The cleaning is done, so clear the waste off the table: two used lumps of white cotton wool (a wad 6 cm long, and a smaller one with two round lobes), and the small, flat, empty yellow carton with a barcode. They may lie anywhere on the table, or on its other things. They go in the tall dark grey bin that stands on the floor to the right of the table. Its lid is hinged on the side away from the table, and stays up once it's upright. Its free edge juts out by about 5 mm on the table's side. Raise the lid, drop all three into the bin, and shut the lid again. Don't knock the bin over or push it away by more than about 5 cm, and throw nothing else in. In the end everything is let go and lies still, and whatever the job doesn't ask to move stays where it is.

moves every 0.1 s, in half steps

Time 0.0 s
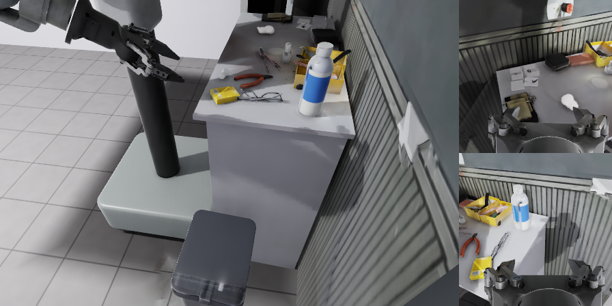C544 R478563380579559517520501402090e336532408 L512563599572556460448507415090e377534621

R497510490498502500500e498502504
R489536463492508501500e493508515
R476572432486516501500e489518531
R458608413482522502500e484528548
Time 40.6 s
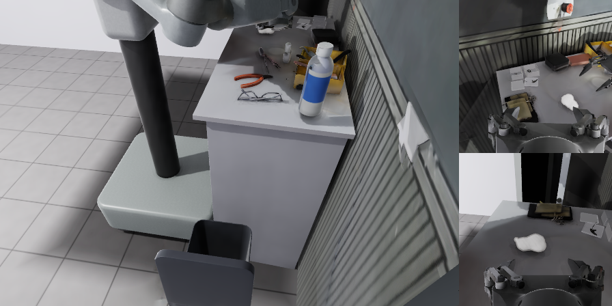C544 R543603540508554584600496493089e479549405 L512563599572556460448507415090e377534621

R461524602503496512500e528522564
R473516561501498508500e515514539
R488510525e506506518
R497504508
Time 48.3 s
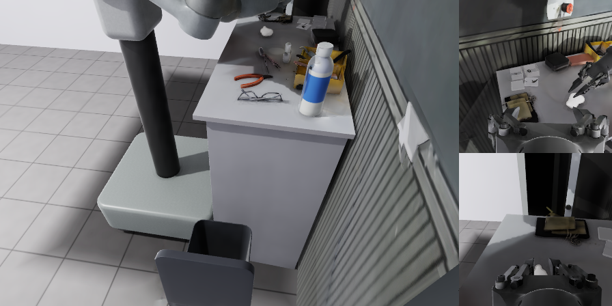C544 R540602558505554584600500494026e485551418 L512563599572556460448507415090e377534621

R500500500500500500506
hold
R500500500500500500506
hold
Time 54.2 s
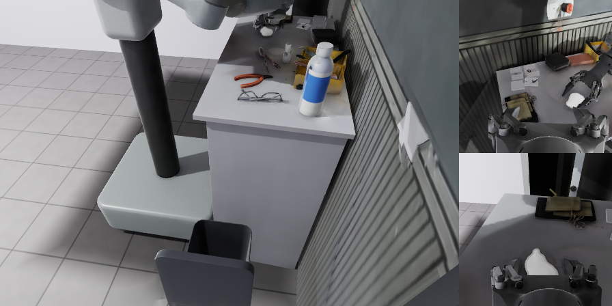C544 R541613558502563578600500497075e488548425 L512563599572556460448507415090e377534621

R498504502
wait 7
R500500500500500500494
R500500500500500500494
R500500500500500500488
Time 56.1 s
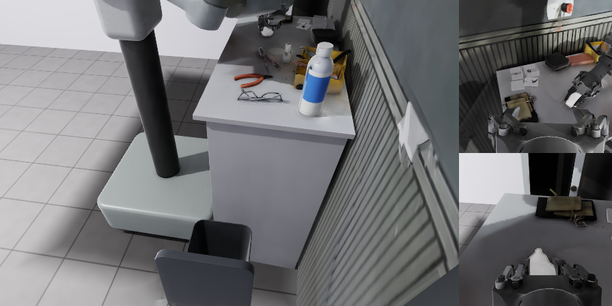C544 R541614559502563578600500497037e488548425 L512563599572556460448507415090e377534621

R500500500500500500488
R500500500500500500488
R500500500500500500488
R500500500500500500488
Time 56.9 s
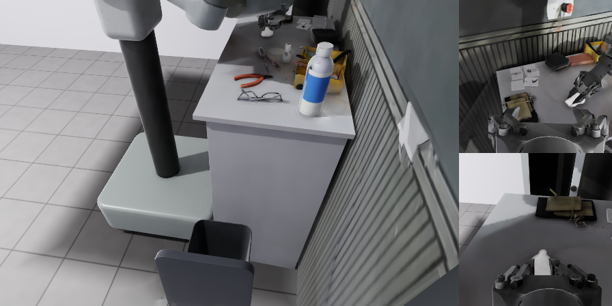C544 R541614559502563578600500497025e488548425 L512563599572556460448507415090e377534621

R500500500500500500504
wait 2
R500486498
R499474494
R501446488
R504426482502502500504
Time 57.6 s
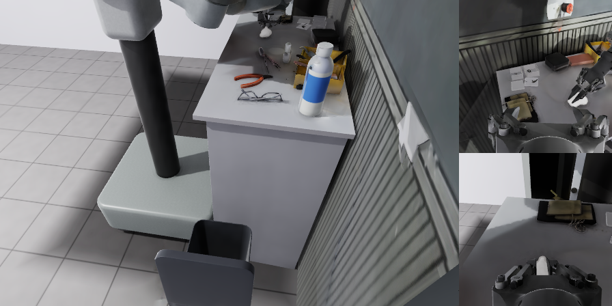C544 R540608557502563578600501497018e489546423 L512563599572556460448507415090e377534621

R507444487502502498504
R505476494
R500500500500500500504
R500500500
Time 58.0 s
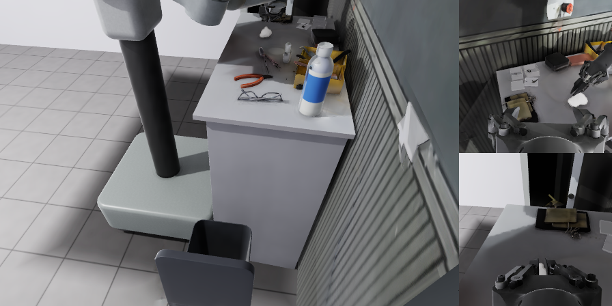C544 R540603557503562578600500497012e489544421 L512563599572556460448507415090e377534621

R500500500500500500504
R500500500500500500504
hold
R500500500500500500504
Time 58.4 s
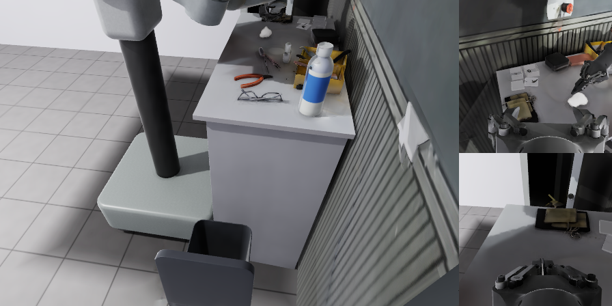C544 R541603557503562578600500496005e489544421 L512563599572556460448507415090e377534621

R500500500500500500504
hold
R500500500500500500504
hold
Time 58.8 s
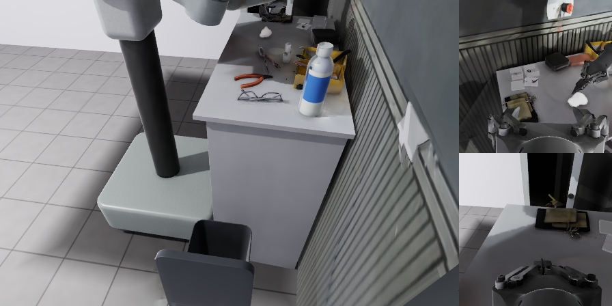C544 R541603557503562578600500496000e489544421 L512563599572556460448507415090e377534621

hold
R496502482494502501540
R493506468488502501540
R493502464488502501540
R497500468492502499537
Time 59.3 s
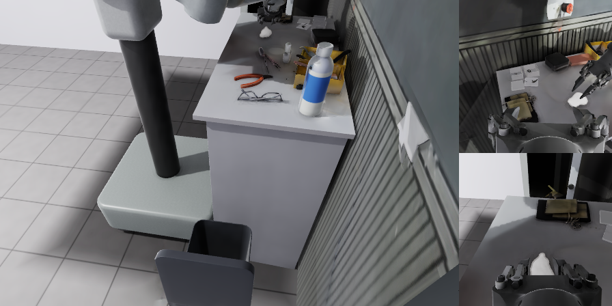C544 R539604553503567574600501495040e489542419 L512563599572556460448507415090e377534621

R498500474494502499525e502468482
R498502478494502501514e505464488
R500500480494500499500
R501498484494502499500
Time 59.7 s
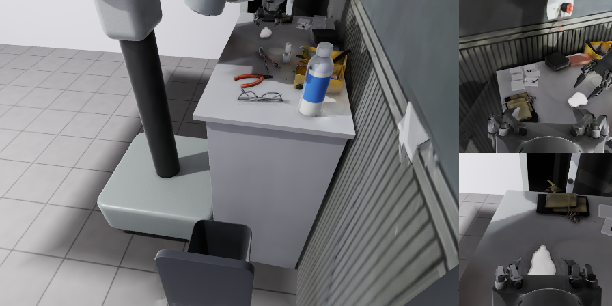C544 R539605549504570572600500494065e489537416 L512563599572556460448507415090e377534621

R499500486
R497498488496500500500
R499500486e506468495
R499498490e508462495
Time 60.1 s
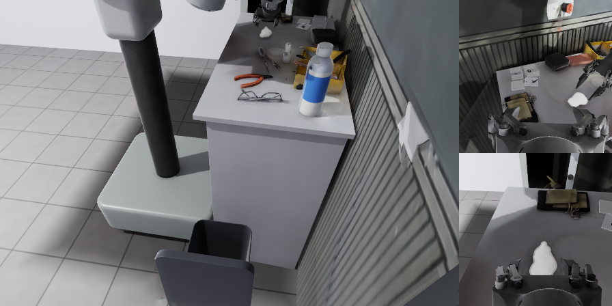C544 R538605547504571570600501494065e489535415 L512563599572556460448507415090e377534621

R503500490
R503498494
R502498498
R502496498
hold
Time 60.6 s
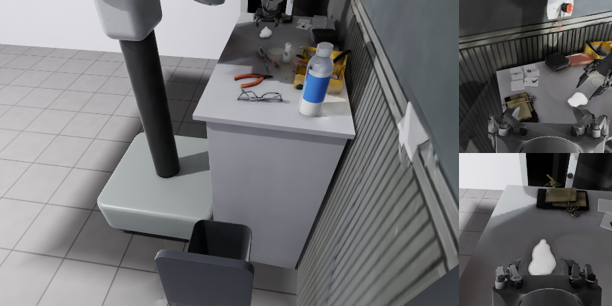C544 R538605546504572569600500494065e490532415 L512563599572556460448507415090e377534621

hold
hold
hold
R501514512497498494500
R502526524497496492500
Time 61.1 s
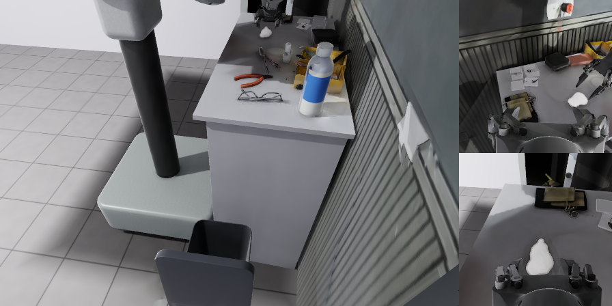C544 R539606547506572569600498494065e490532416 L512563599572556460448507415090e377534621

R499530530499494492500
R498528524499496494500
R500524518497498494500e508498519
R499520516e508494517
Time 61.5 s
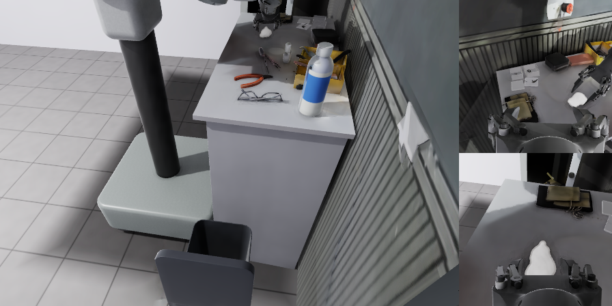C544 R539611551507572569600493496065e491533419 L512563599572556460448507415090e377534621

R499514512500498496500
R503508508
R501510508
R501512510
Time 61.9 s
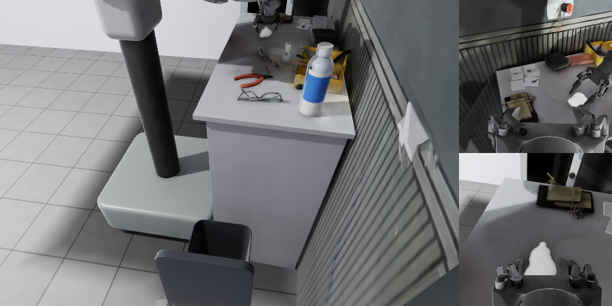C544 R539612552508572569600492497065e492533421 L512563599572556460448507415090e377534621

R499512510
R499512510
R499510508
R498506504
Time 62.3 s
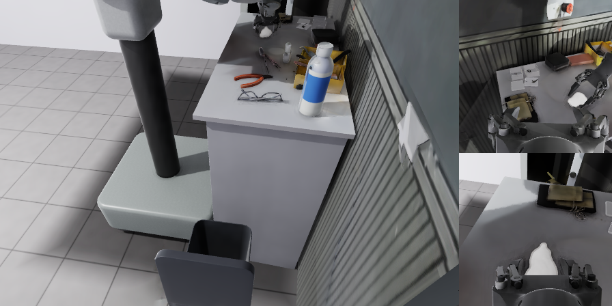C544 R539614554508572569600492497065e492534423 L512563599572556460448507415090e377534621

R500504502
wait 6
R498502500498498500494
R498502500498498500494
R500502498500500500488
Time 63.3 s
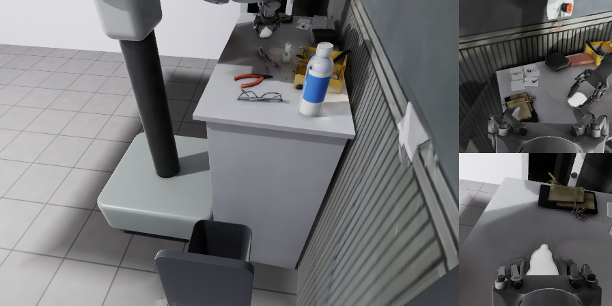C544 R539614554507572569600492498061e493534423 L512563599572556460448507415090e377534621

R502502496500500500488
R500502496500500500488
R502502496498500500488
R502502496498500500488
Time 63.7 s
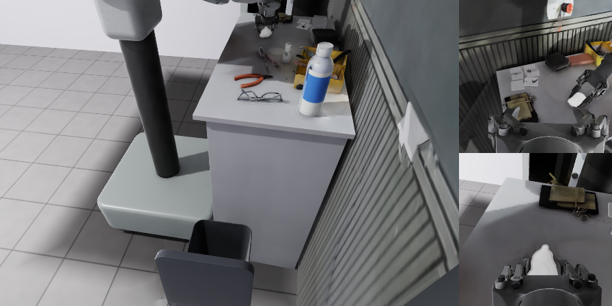C544 R538614555507572569600492498044e493534423 L512563599572556460448507415090e377534621

R504502496500502500488
R504502498500502498488
R502502498500500500488
R498500498500500500488
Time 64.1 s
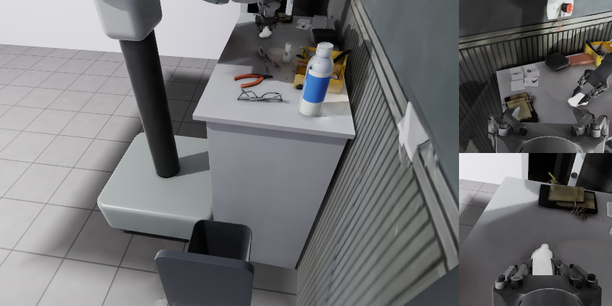C544 R539614554508572569600492498029e493534423 L512563599572556460448507415090e377534621

R502500500500500500488
R500500500500500500488
R500500500500500500494
R500500500500500500494
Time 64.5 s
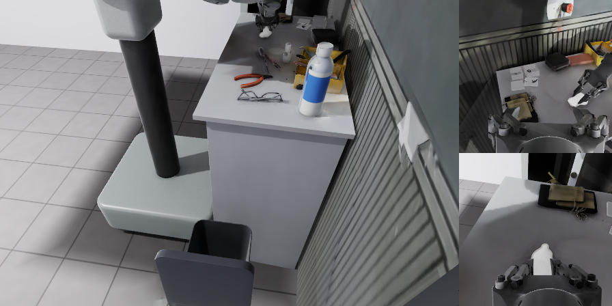C544 R539614554508572569600491498028e493534423 L512563599572556460448507415090e377534621

R500500500500500500494
R500500500500500500504
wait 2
R500494500500500500506
R500490500
R500490500
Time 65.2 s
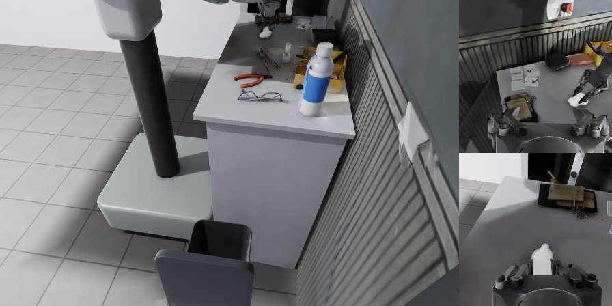C544 R539614554508573568600492498028e493534423 L512563599572556460448507415090e377534621

R500492502
R500492504
R500492504
R500492504
R500492504
R500494502
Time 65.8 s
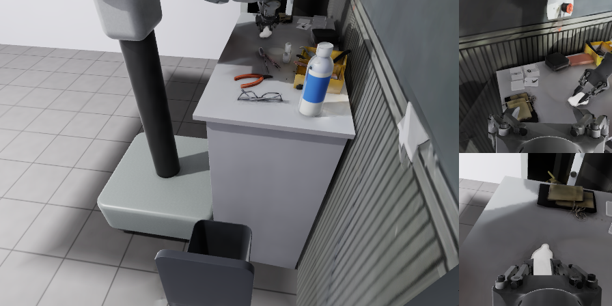C544 R539614554508573568600492497028e493534423 L512563599572556460448507415090e377534621

R500496502
hold
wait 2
R499460492
R499420484
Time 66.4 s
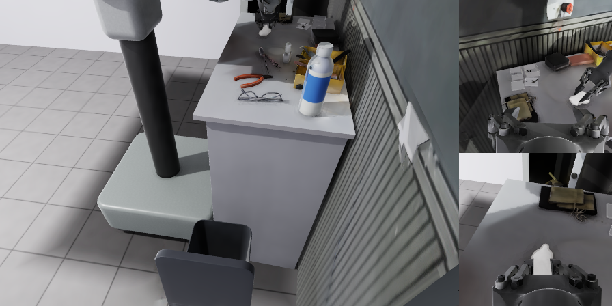C544 R538609553507573568600492498027e493532422 L512563599572556460448507415090e377534621

R505434488
R505474494
R498504496
R498504498
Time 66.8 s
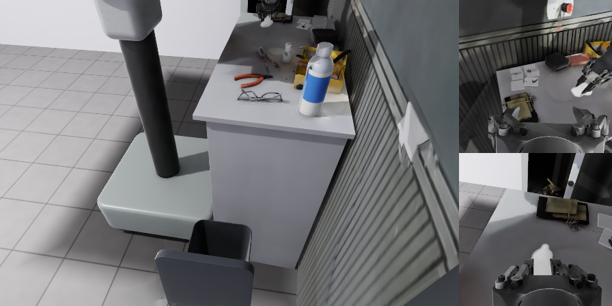C544 R539603552508572569600491498027e492528419 L512563599572556460448507415090e377534621

R500506498
R500506498
R500504498
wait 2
R503498492e497500494
R512486473504498498500e490500475
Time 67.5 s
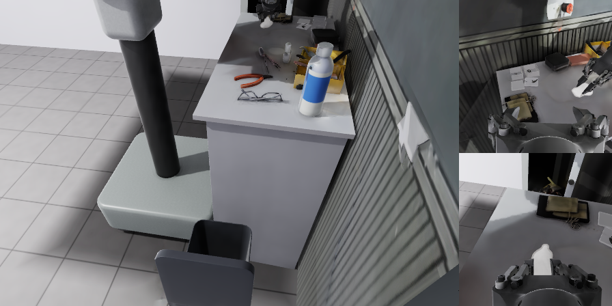C544 R539603551507572569600491498027e492528417 L512563599572556460448507415090e377534621

R527470443507498493500e477500448
R538456408511498489500e463500421
R541448374511496487500e447500400
R540446340507494483500e428498386
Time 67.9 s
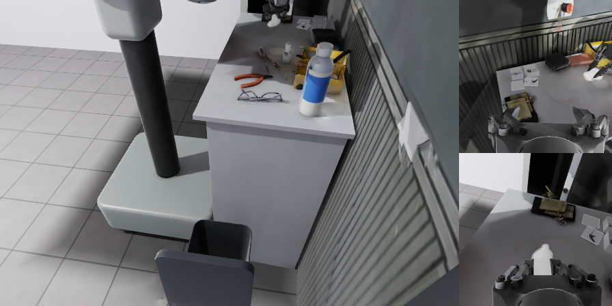C544 R544594532509567574599483503027e484528403 L512563599572556460448507415090e377534621

R534444308504492478500e409494379
R517448282498492474500e391492375
R501460255488492475500e373488378
R479470239480490476500e360484390
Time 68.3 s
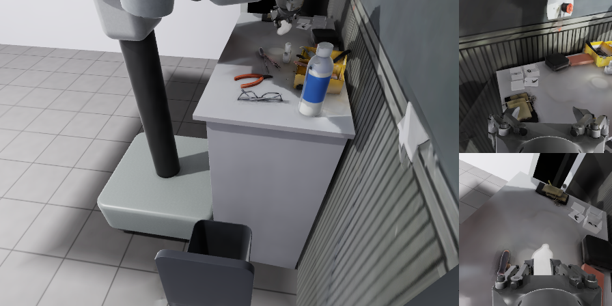C544 R545587496513567573594469512027e466527383 L512563599572556460448507415090e377534621

R462480226472492476500e349480403
R442490220464494479500e340478417
R424494222458496484500e340476436
R413496231455498488500e345476453
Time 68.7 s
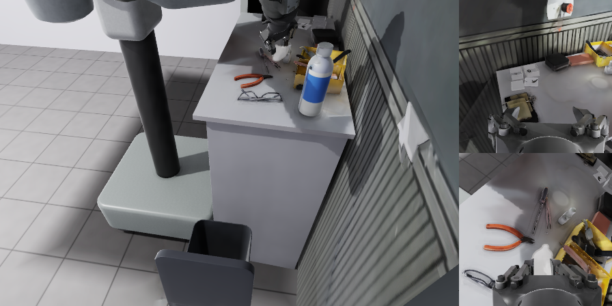C544 R531586436518583552587461532027e434522366 L512563599572556460448507415090e377534621

R404494249453500492500e359476470
R403490280456502498500e376478483
R410486317462502501500e397480493
R430486365472502500500e424484499
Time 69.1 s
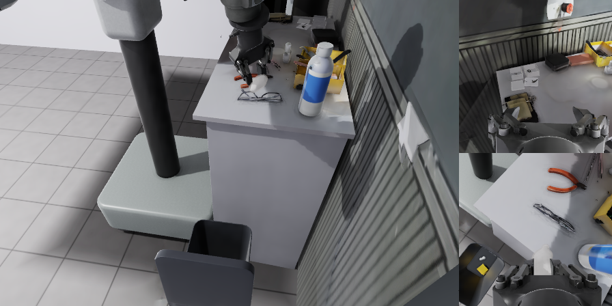C544 R513585395518595526586472542027e412519362 L512563599572556460448507415090e377534621

R459488419484502499500e452490500
R483492467494502499500e480496500
R497494494
hold
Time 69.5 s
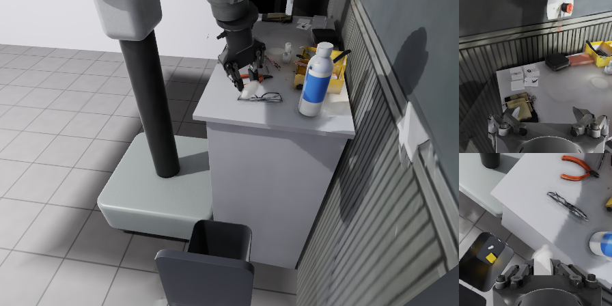C544 R509584389519596521586473543027e407518362 L512563599572556460448507415090e377534621

hold
hold
R506514495498502502500e508502499
R517558486499508506500e528508500
R528624476499516514500e552520500
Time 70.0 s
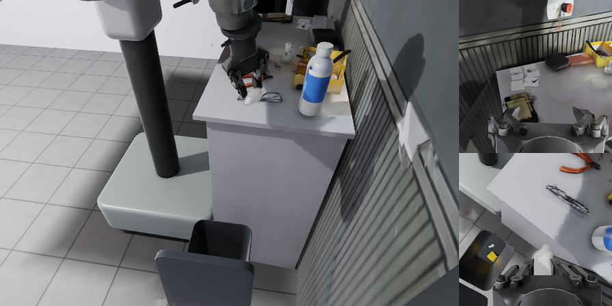C544 R511587387519596520588474540027e408518362 L512563599572556460448507415090e377534621

R525692462496522522500e577534503
R508748449490522527500e591550510
R479784438480520530500e596566520
R441802427473514530500e595580528
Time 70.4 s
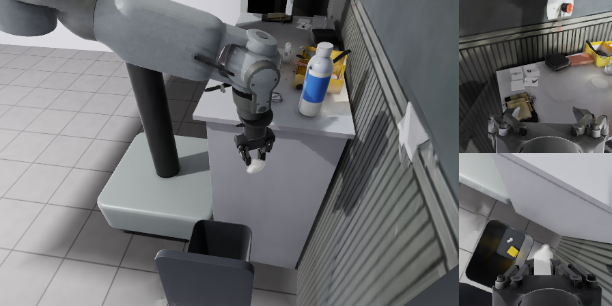C544 R514638373506600507596492525026e426529365 L512563599572556460448507415090e377534621

R411796425466504527500e588592539
R389770423462496525500e574596546
R386728430464486521500e559596551
R401678444467480517500e544586550
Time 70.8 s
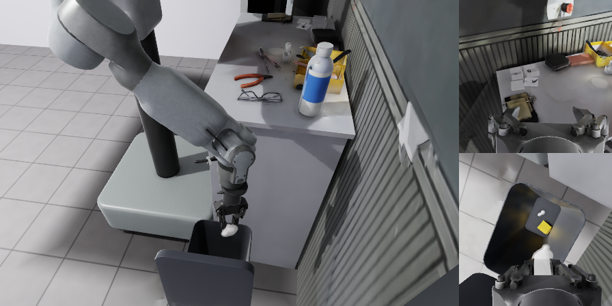C544 R495687356493598480595512528026e439545373 L512563599572556460448507415090e377534621

R422626461475482512500e530568542
R454574484487486507500e517544529
R482532496496494502500e507520513
R498508500
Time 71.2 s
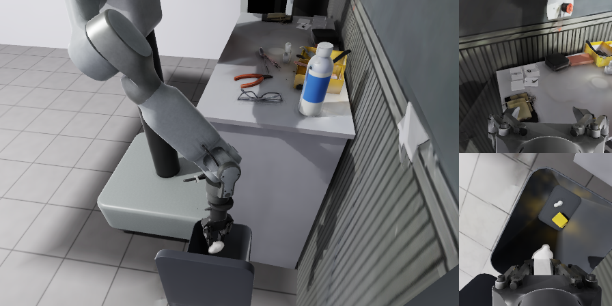C544 R487700352491595471592519534026e442553377 L512563599572556460448507415090e377534621

hold
hold
hold
R502500500500500500540
R502500500500500500540
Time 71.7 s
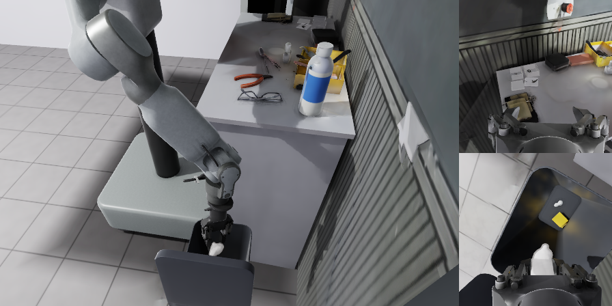C544 R487700352491595471592519534036e442553377 L512563599572556460448507415090e377534621

R502500500500500500539
R502500502500500500519
R502500500500500500508
hold
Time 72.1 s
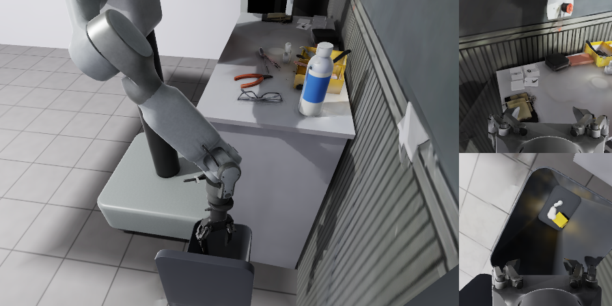C544 R487700352491595471592519534074e442553378 L512563599572556460448507415090e377534621

hold
hold
hold
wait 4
R499492494e499492494
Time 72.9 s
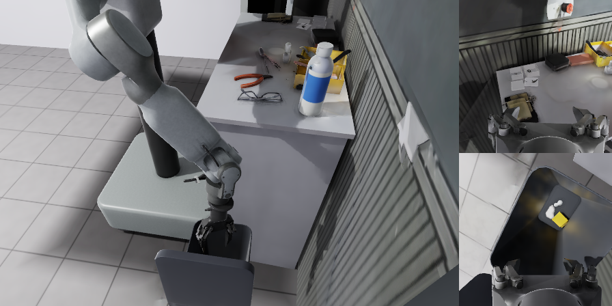C544 R487700352491595471592519534074e442553378 L512563599572556460448507415090e377534621

R496472474497506494500e492468481
R486444449495514488500e477438462
R457420423493522485500e457410447
R421410417493532485500e437394443
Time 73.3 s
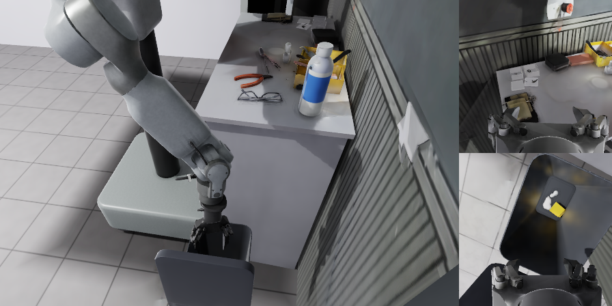C544 R483690344496595470597511522074e437541371 L512563599572556460448507415090e377534621

R375412426495542486500e417390447
R341424451497548488500e398396457
R316440486501552492500e385412470
R314458526505552494500e382432482
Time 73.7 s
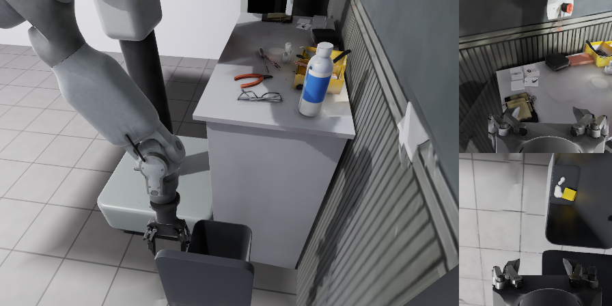C544 R453677338493595470599503488074e419523363 L512563599572556460448507415090e377534621

R334474552506550495500e393452493
R371488563508540497500e414472499
R424494549506524499500e444486503
R470496521502510500500e476494502
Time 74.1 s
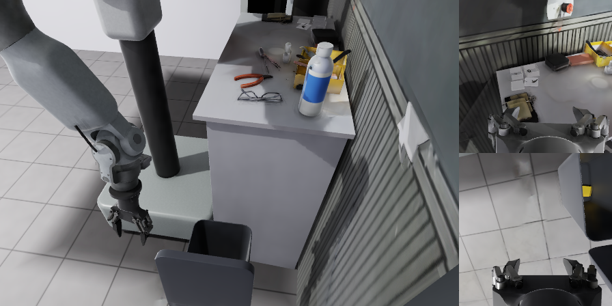C544 R432674347488596476594503466074e405517362 L512563599572556460448507415090e377534621

R495498506
hold
hold
hold
R499498492500504498500e490498501
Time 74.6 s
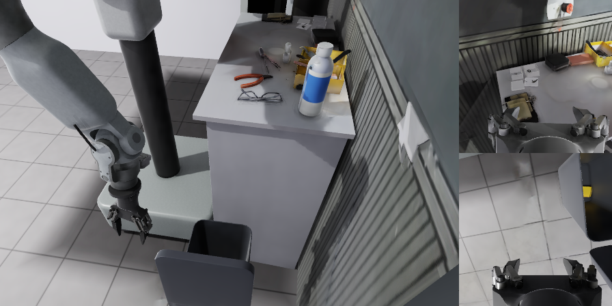C544 R432674347488596476594503465074e403517363 L512563599572556460448507415090e377534621

R502490472501514492500e474496502
R503478442503530486500e448494506
R499470414504544478500e425496513
R508466405507554467500e403510520
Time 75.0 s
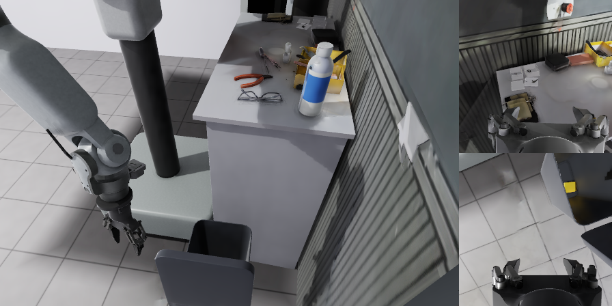C544 R434670337495598482583494445074e393517364 L512563599572556460448507415090e377534621

R518468410512564457500e390530530
R523474420518568448500e391550540
R524486434521568442500e396572549
R528498451523566438500e409594558
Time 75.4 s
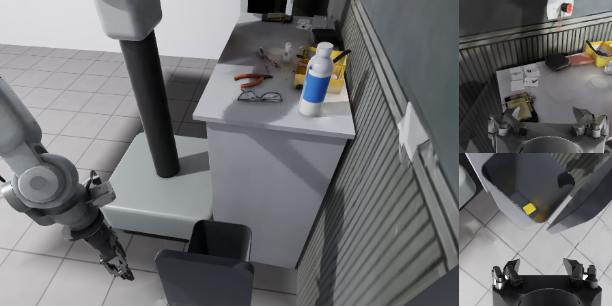C544 R441665323526596492546480413074e374527372 L512563599572556460448507415090e377534621

R540510472525560436500e427610564
R547518488525554438500e449616565
R550524500521546442500e471612563
R551522508518538450500e489598555
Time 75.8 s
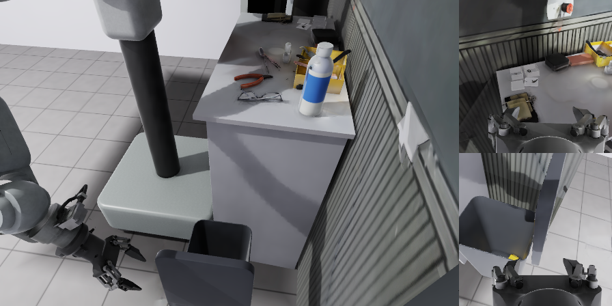C544 R450667321561579491505484401074e365546383 L512563599572556460448507415090e377534621

R541522513515528465500e500578544
R529514510508516479500e504550528
R514506503503506490500e503522512
R504502500
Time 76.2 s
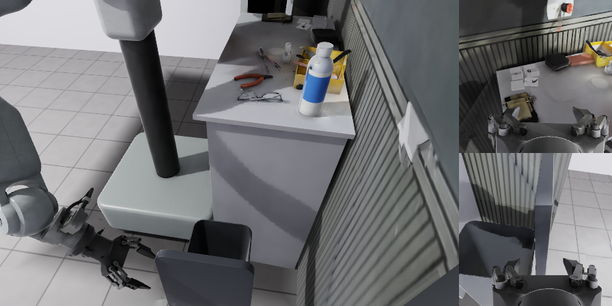C544 R455668322570571488494490401074e365556388 L512563599572556460448507415090e377534621

hold
hold
hold
R528512498498498500500
R554524493496496500500
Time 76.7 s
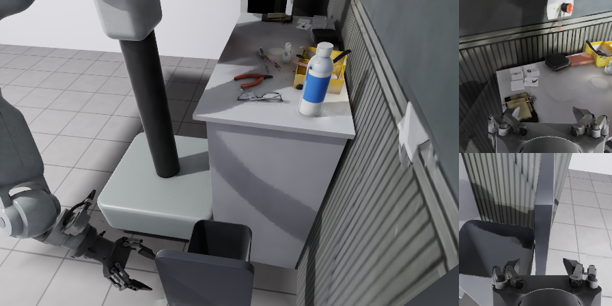C544 R456670322570571488494489401074e366557388 L512563599572556460448507415090e377534621

R573526490494494501500
R557516487494496499500
R536504499490492499500
R517502511486486501500
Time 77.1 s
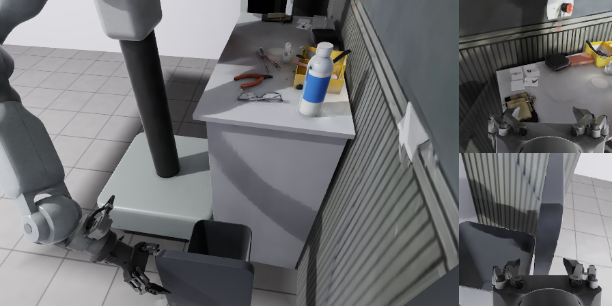C544 R466674321570570487498484401074e373562387 L512563599572556460448507415090e377534621

R514502521484482501500
R512500521482484502500
R508504525482484502500
R507506532484482501500
